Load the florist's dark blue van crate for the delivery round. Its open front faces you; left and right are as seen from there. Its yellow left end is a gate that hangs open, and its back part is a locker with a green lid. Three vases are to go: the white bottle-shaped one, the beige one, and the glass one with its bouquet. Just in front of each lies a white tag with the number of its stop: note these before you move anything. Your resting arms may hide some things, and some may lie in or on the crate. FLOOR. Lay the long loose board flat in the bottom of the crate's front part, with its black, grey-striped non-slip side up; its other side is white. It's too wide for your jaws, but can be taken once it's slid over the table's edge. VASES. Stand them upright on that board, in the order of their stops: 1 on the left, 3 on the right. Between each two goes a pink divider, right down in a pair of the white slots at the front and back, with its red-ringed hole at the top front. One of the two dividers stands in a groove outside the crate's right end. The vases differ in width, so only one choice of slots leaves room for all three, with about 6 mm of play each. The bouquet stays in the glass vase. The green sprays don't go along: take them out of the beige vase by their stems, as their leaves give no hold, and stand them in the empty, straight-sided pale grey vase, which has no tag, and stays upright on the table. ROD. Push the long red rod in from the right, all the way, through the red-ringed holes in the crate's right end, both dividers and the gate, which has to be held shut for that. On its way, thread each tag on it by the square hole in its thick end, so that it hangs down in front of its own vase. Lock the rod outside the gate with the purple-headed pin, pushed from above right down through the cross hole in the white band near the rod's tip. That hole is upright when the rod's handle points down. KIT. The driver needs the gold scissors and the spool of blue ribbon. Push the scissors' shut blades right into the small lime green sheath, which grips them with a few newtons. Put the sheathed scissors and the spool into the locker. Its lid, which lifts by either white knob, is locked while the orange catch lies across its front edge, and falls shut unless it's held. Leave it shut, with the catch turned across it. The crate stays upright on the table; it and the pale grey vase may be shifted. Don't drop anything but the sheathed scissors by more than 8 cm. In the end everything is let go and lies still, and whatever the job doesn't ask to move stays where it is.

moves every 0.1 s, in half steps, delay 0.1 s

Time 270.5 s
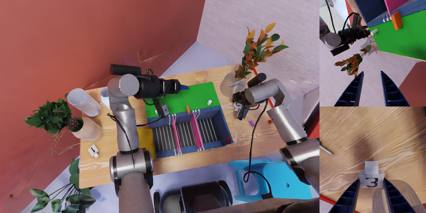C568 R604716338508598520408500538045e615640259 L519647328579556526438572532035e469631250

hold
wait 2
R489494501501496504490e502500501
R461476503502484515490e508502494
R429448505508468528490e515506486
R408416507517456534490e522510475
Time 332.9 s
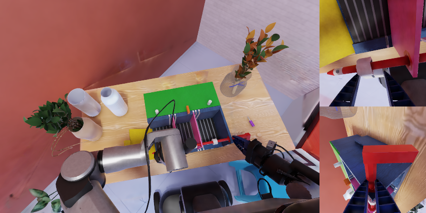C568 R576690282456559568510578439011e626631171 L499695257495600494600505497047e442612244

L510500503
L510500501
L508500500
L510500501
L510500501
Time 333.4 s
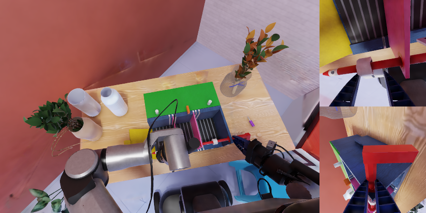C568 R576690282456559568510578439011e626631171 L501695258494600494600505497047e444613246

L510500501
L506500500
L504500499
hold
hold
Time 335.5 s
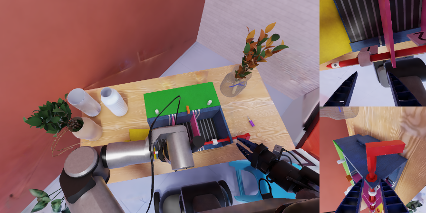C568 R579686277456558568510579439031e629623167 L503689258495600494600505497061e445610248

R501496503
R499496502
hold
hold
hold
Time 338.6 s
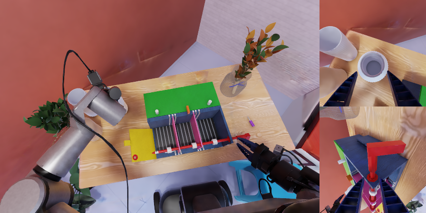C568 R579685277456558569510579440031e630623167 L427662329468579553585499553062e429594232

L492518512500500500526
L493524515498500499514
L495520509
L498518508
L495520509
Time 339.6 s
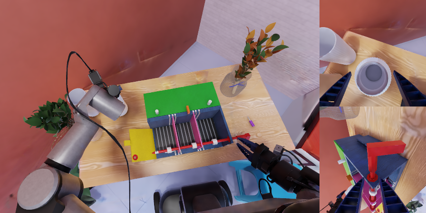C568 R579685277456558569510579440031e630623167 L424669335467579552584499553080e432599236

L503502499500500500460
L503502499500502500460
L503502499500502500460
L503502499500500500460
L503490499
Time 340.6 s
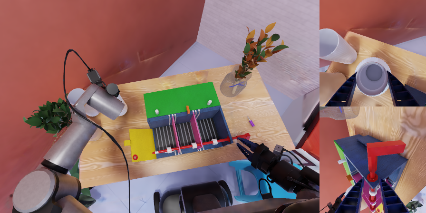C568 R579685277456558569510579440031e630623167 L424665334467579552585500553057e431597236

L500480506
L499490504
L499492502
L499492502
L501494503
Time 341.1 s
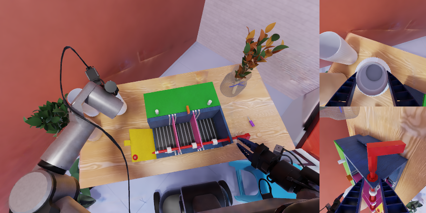C568 R579685277456558569510579440031e630623167 L424663334467579552585500553057e431596236

hold
hold
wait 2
L511482504501506498490e498492499
L547436510501520496490e494470494
L593376512504538493490e490446484
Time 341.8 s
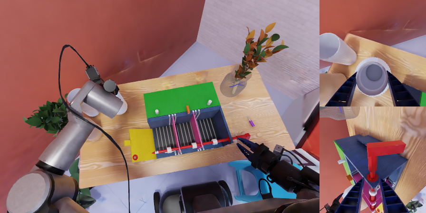C568 R579685277456558569510579440031e630623167 L426659334470579553587499550057e430593235

L629328502510554495490e487428473
L646306476512564502490e487422462
L649314446512568508490e489424455
L633340428514564510490e490434451
L600384426510552514490e493452456
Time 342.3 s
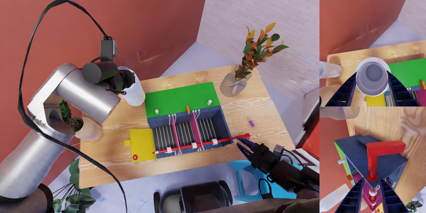C568 R579685277456558569510579440031e630623167 L461617327503575566600499498057e427577227

L560432447505532510490e498472474
L524474478503512503490e499490489
L503496497
hold
hold
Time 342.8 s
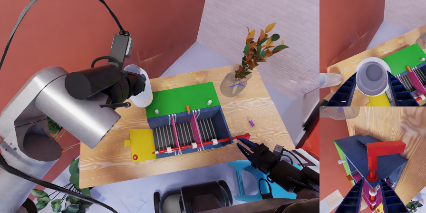C568 R579685277456558569510579440031e630623167 L472604318512573568597505478057e427571222

hold
L535516494497514501490e503504511
L616552471491546503490e509512532
L702590431486578504490e519520554
L731602389485592502490e525526562
L701588372486584498490e525526556
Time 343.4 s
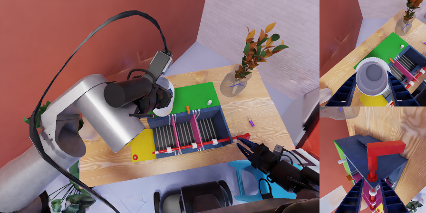C568 R579685277456558569510579440031e630623167 L494614312530576558586506449057e428573227

L626554405490554497490e518520537
L548522458494522498490e508508515
L509506492
hold
hold
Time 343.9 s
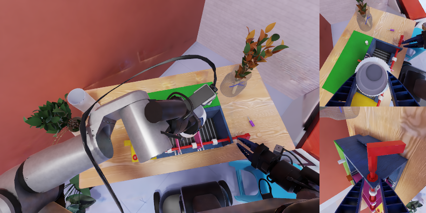C568 R579685277456558569510579440031e630623167 L523626293551579535557500418057e432577235

hold
L499512502
L499524502502500501490
L500532500
L501526496
L501524496
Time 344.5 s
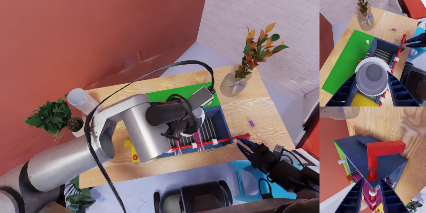C568 R579685277456558569510579440031e630623167 L522630294550578536557501418057e432579235

L501528496
L501532496
L504526495
L504526495
L503528497
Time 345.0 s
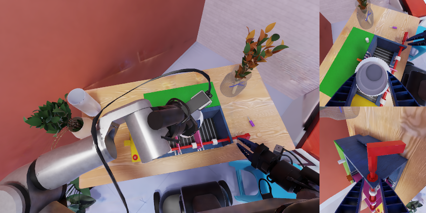C568 R579685277456558569510579440031e630623167 L522636294550578536557501418057e431581235

L501532496
L501526496
L502526494
L503528497
L504532495
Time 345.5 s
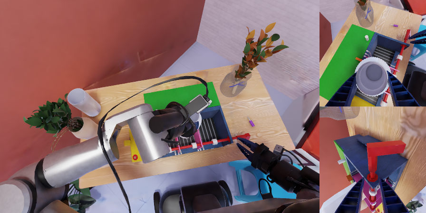C568 R579685277456558569510579440031e630623167 L522642294550578536557501418057e431584235

L504524495
L504524495
L503528497
L502532494
L501526496
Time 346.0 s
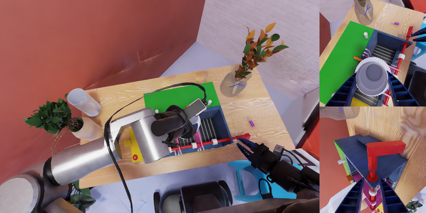C568 R579685277456558569510579440031e630623167 L522649294550578536557501418057e431587236

L503526497
L503528497
L501530496
L501524498
L501526498
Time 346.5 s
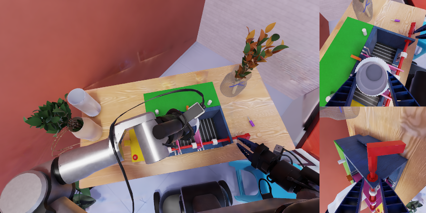C568 R579685277456558569510579440031e630623167 L522655294550578536557501418057e431591236

L503528499
L501524498
L501518498
L501518498
L503512499499500502531
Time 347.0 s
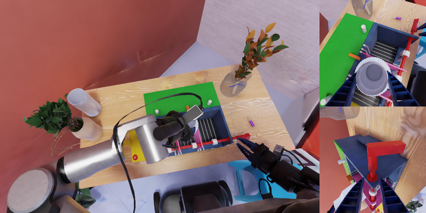C568 R579685277456558569510579440031e630623167 L522661294550578536557501418057e431594237

L503506499499500502531
L501502498500500500525
L499504497498500499506
L499504497
hold
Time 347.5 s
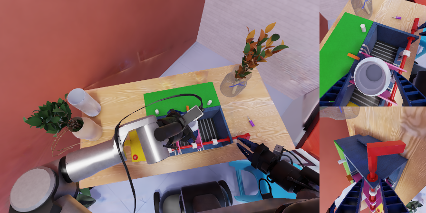C568 R579685277456558569510579440031e630623167 L523662294550579536557501418087e431594237

hold
L495492494
L488482490
L486474490
L490480493
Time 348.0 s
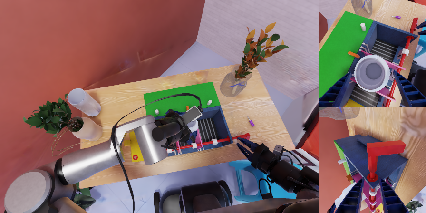C568 R579685277456558569510579440031e630623167 L521661293550579535557500418087e431593236

L490482493
L488478490
L488474490
L492480493
L496490499
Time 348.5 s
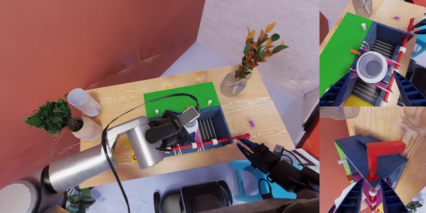C568 R579685277456558569510579440031e630623167 L518655290550579535557500418087e428589232

hold
hold
hold
L484508499499494502500e494506492
L448530500494476505500e485520474
L423548497492464506500e479528460
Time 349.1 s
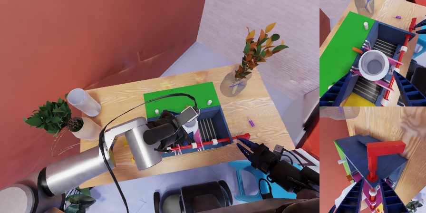C568 R579685277456558569510579440031e630623167 L514656291547580537561501421087e427589230

L435542494492470504500e483522466
L471520493496488501500e493510483
L495504496
hold
hold
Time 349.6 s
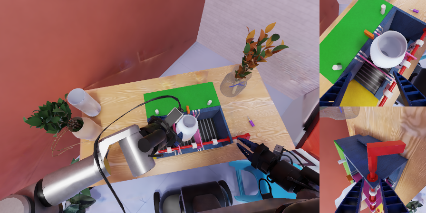C568 R579685277456558569510579440031e630623167 L504662290539582541573500432087e424593224

hold
L497502503500498500500e500504500
L485506514502490501500e499510497
L468510530503480503500e499518496
L450516541505472504500e499528491
L430518551508462502500e497536484
L409520556510452503500e496542480
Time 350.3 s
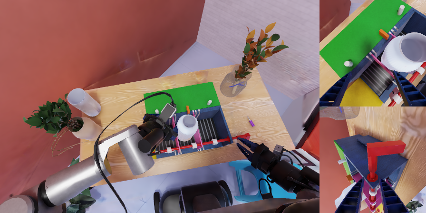C568 R579685277456558569510579440031e630623167 L496664297530581550584503445087e424597223

L390520556512444502500e498546474
L371520550515438500500e497548468
L350518539516432501500e499550462
L335514524518430502500e500550458
L324510506520426502500e502546453
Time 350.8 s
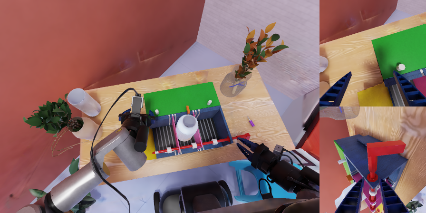C568 R579685277456558569510579440031e630623167 L467667310499573568599508493087e423608216

L319506484522426503500e503542451
L321500463524430505500e504538447
L329494445525434508500e506534447
L345490433524440510500e507528450
L367490429520448510500e507522456
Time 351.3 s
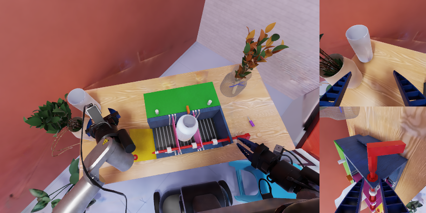C568 R579685277456558569510579440031e630623167 L417665304446554565579504561087e424618202

L393488433518458510500e507516464
L424488447513470506500e504510472
L456496465507482504500e503506482
L481498486503492503500e502502494
L495504496
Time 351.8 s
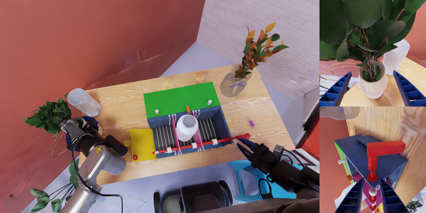C568 R579685277456558569510579440031e630623167 L396662292426542553558500581087e426622195

hold
hold
hold
L492508506
L484512512
L479514514
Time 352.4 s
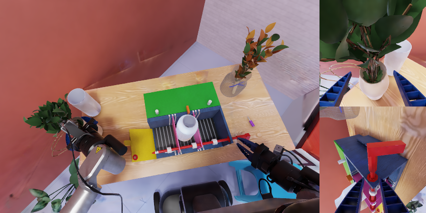C568 R579685277456558569510579440031e630623167 L394663292426542552558500582087e426622195

L484510512
L484510512
L481512515
L479512514
L484510512
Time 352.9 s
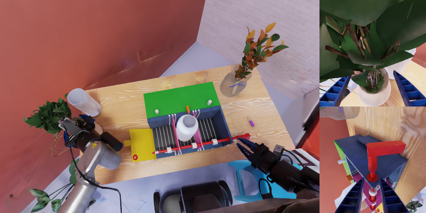C568 R579685277456558569510579440031e630623167 L390666295426542552558500582087e426623197

L484510512
L481512513
L479514514
L482510511
L492504506500500500460
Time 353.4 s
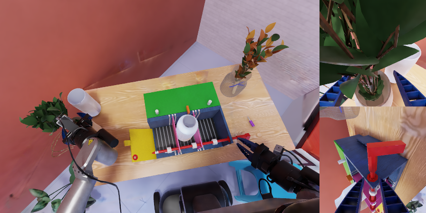C568 R579685277456558569510579440031e630623167 L385669299426542552558500582087e427624200

L497502501500500500460
L500502500501500498460
L500502500500500500460
L500500500500500500460
L500502500498500499465
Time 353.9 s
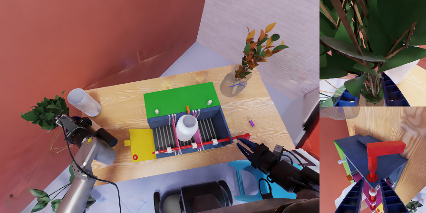C568 R579685277456558569510579440031e630623167 L384669299426542553558500582036e427624200

L500500500498500499465
L500500500500500500465
L500488500
L500476500
L499466502
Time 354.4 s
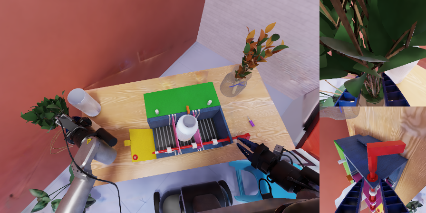C568 R579685277456558569510579440031e630623167 L384668299426542552558500582036e427624200

L499474502
L499474502
L500470500
L499464502
L501474503
